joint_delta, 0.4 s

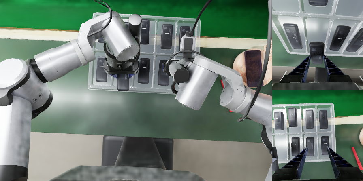R joints -44 -46 53 -118 -35 89 -18, 361 -149 103, 38 -1 -93, -3 -100 0, 67. L joints -65 28 -63 -75 74 90 28, 314 61 68, -22 0 -98, 7 -100 -1, 47. Camera 218 5 854, 5 0 -100, 5 -100 0

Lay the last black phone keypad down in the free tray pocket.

R500500500500500500500501 L476477496576502495569484
